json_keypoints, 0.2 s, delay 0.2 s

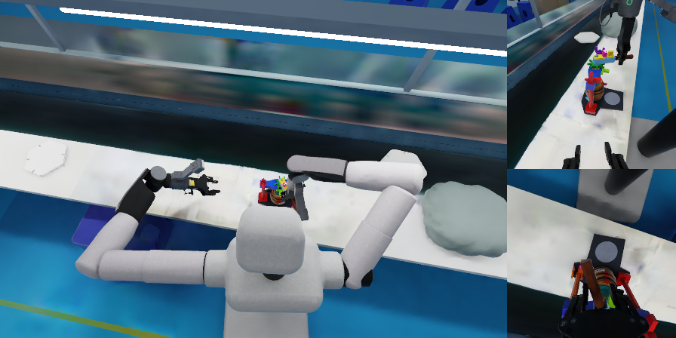R 320 -88 216, 0 1 -100, -14 99 1, 34. L 364 232 243, 18 -74 -64, -97 -23 0, 40. Camera -113 34 1297, 47 3 -88, 2 -100 -2
{"right": {"points": [320.2, -88.6, 336.4, 323.5, -114.4, 216.1, 315.8, -60.6, 216.6]}, "left": {"points": [342.1, 321.9, 320.2, 334.4, 225.5, 243.0, 392.9, 239.4, 243.2]}}

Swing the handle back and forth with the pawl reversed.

{"right": {"points": [336.9, 15.8, 336.0, 325.6, -8.6, 216.1, 346.6, 39.9, 216.0]}, "left": {"points": [342.0, 321.7, 320.3, 334.3, 225.4, 243.0, 392.9, 239.4, 243.3]}}
